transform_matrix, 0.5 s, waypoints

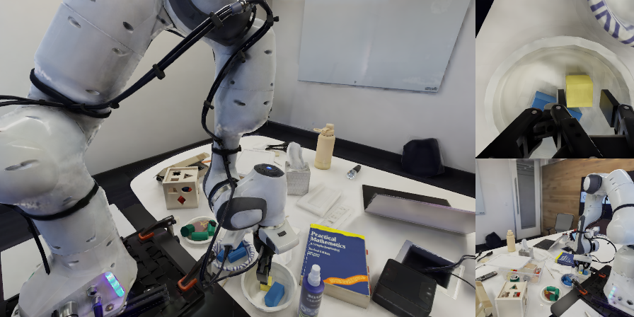R 345 -184 59, 0 0 -100, 88 47 0, 41. Camera -25 -455 650, 63 64 -43, 71 -71 -2
matrix: -0.471 0.882 -0.004 0.345 0.882 0.471 -0.001 -0.184 0.001 -0.005 -1.000 0.059; gripper: 0.041

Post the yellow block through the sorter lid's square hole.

matrix: -0.472 0.882 -0.001 0.345 0.882 0.472 -0.001 -0.183 -0.001 -0.002 -1.000 0.048; gripper: 0.040
